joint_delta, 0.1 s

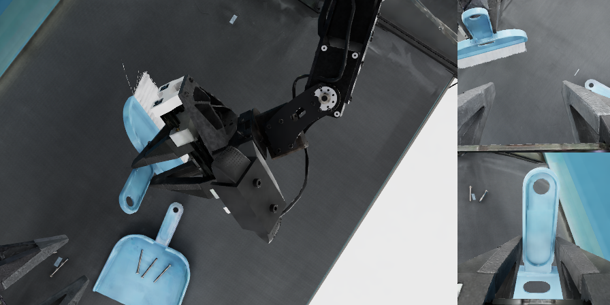R joints 20 4 13 -74 51 57, -14 33 278, 54 76 -37, 77 -27 58, 24. L joints 24 -42 47 -56 48 107, -5 163 289, -29 -83 -47, -63 54 -55, 53. Camera -104 6 713, 6 -9 -99, -82 -57 0

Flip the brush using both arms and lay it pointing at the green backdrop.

R531545490378549597476 L469526493382457596501
